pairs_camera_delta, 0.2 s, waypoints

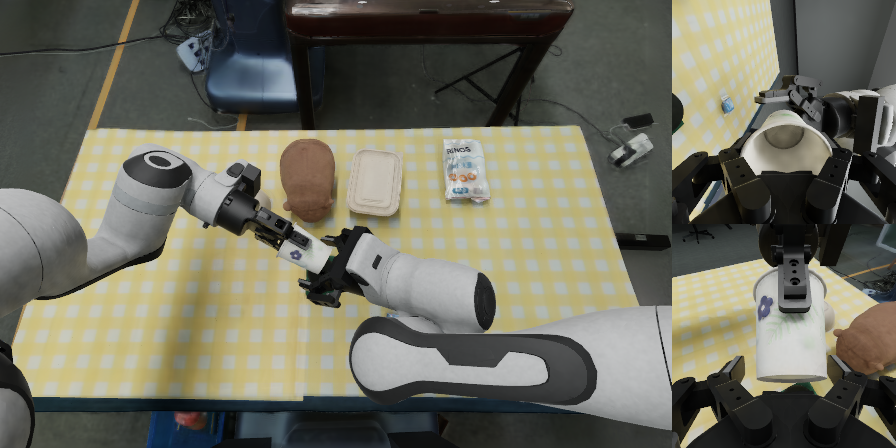R -41 72 694, -71 -9 70, 44 -82 35, 85. L -63 43 670, 87 48 5, 20 -28 -94, 66. Camera 864, -1 -39 -92

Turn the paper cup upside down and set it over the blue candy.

R: position x=+1 y=-3 z=+2 rotation rx=-0.1 ry=+1.1 rz=+0.0 | L: rotation rx=-0.1 ry=-0.1 rz=+0.1
